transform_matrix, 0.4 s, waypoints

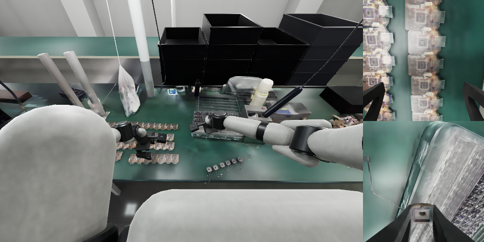R 580 -89 85, 31 -3 -95, 93 23 29, 22. L 443 219 85, 0 -21 -98, -100 2 0, 89. Base. Camera 66 61 694, 69 0 -72, 0 -100 0
right matrix: -0.206 0.929 0.308 0.580 0.973 0.227 -0.035 -0.089 -0.102 0.293 -0.951 0.085; gripper: 0.022
left matrix: -0.016 -1.000 -0.002 0.443 -0.978 0.016 -0.208 0.219 0.208 -0.001 -0.978 0.085; gripper: 0.089
base: 0.000 0.000 0.000

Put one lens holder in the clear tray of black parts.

right matrix: -0.194 0.925 0.328 0.602 0.975 0.218 -0.040 -0.093 -0.109 0.312 -0.944 0.077; gripper: 0.012
left matrix: -0.017 -1.000 -0.002 0.443 -0.978 0.017 -0.206 0.219 0.206 -0.002 -0.978 0.085
